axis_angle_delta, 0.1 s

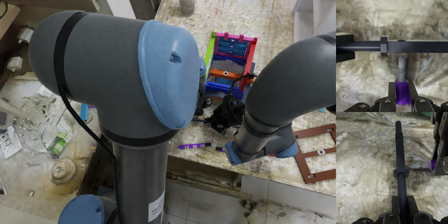R 418 30 30, -5 75 -66, 100 3 -4, 10. L 466 90 29, 0 0 -100, -3 100 0, 14. Camera 91 7 885, 36 21 -91, 23 -96 -13

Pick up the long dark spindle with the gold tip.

right position: 0.1 -0.4 1.2; rotation: 0.16 -0.18 -0.97 0.1; gripper: 0.0
left position: 0.0 0.0 0.0; gripper: 0.0
